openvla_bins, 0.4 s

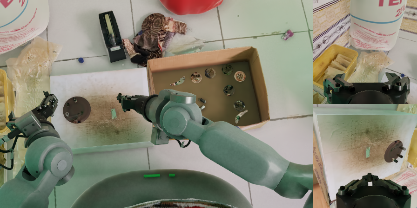R -106 -18 1126, -55 -17 82, -83 3 -55, 8. L -349 -6 1060, -42 -41 81, 82 -55 14, 96. Camera 1253, 0 -26 -97

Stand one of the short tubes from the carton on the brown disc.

95 132 130 172 123 90 0 128 128 128 128 128 128 255
